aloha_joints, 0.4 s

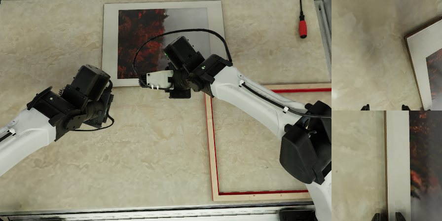R joints 41 140 113 -38 -11 -50, 413 -4 22, 19 41 -89, 98 0 21, 17. L joints -35 104 70 -33 -6 -103, 347 174 69, 36 -14 -92, 86 -33 39, 32. Camera 141 9 758, 25 -1 -97, -4 -100 0
[-0.611, 1.823, 1.223, -0.581, -0.098, -1.800, 0.34, 0.714, 2.441, 1.974, -0.656, -0.186, -0.865, 0.18]

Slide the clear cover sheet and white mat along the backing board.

[-0.611, 1.822, 1.218, -0.577, -0.094, -1.797, 0.34, 0.715, 2.440, 1.970, -0.651, -0.185, -0.865, 0.10]
